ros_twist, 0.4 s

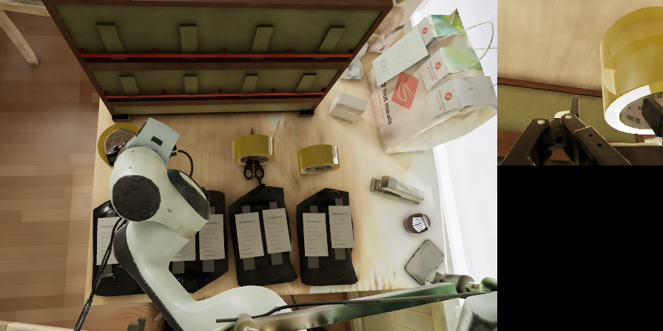R 718 68 92, 51 21 -83, -42 91 -2, 65. Camera 469 -108 899, 28 -9 -96, 14 -98 13

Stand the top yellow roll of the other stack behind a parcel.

twist: {linear: {x: -0.001, y: 0.001, z: 0.000}, angular: {x: 0.00, y: 0.00, z: 0.00}}
gripper: {position: 0.066}
